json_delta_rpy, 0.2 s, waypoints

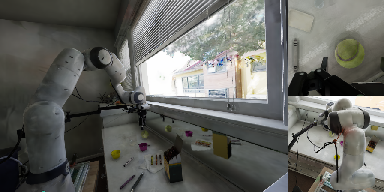R 482 412 90, 0 3 -100, 46 89 3, 88. Camera 267 -531 415, 25 97 -6, 96 -26 -9

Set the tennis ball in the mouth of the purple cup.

{"arm": {"position": {"x": 7.7, "y": -1.4, "z": -1.4}, "rotation": {"roll": -2.1, "pitch": 0.2, "yaw": 1.6}}}
